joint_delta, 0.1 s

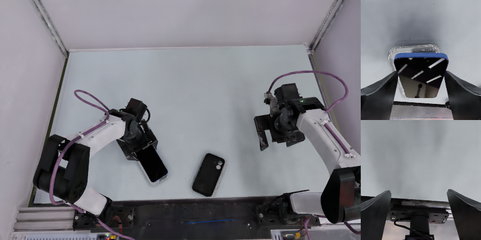R joints 6 77 57 -60 -1 -2, 218 -279 112, 18 3 -98, 15 -99 0, 88. L joints -23 90 50 -42 1 -53, 229 178 38, 14 -9 -99, 50 -85 15, 71. Camera -158 31 972, 48 1 -87, -1 -100 -2

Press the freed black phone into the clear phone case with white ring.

L496498494502496495486
